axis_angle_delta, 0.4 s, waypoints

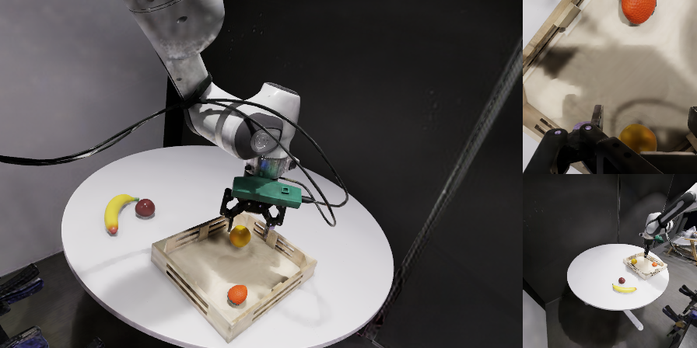R 638 -161 117, -2 1 -100, -59 81 2, 77. Camera 106 -480 578, 77 46 -44, 58 -79 20

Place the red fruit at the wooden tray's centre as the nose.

position: -7.0 -4.8 -1.0; rotation: -0.01 -0.05 1.00 15.0; gripper: 7.7
